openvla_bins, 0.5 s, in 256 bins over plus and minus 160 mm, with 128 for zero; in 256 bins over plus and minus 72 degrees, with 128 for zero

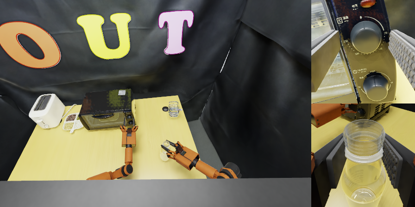R 58 235 767, -64 -21 74, 71 -53 47, 33. L -184 113 936, -12 -75 65, 97 5 23, 52. Base. Camera 919, 0 -66 -75

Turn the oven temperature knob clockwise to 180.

128 128 128 128 128 128 105 126 132 131 127 127 129 182 128 128 128
